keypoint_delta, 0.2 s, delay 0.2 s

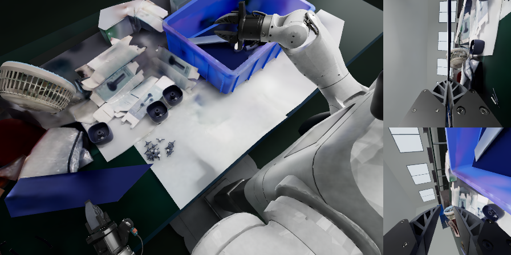R 89 440 572, -88 27 39, 17 95 -27, 27. L -309 583 -2, -57 -13 81, -3 99 14, 2. Camera 746, 0 92 39, 100 0 0

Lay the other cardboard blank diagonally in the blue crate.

R500500500499496501501504499 L527389694661495540660504542
